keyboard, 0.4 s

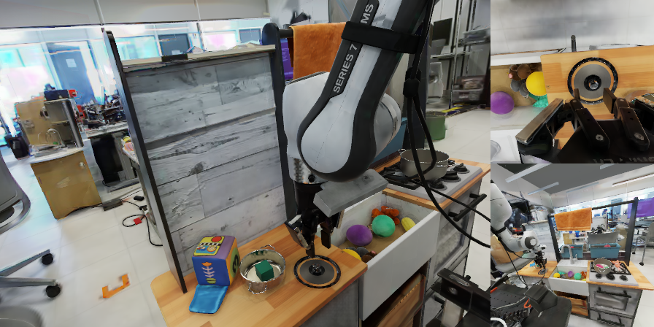R 102 370 455, 2 100 2, -87 3 -49, 42. Camera 538, -5 33 94, 99 14 0

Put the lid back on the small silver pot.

> f23 s1
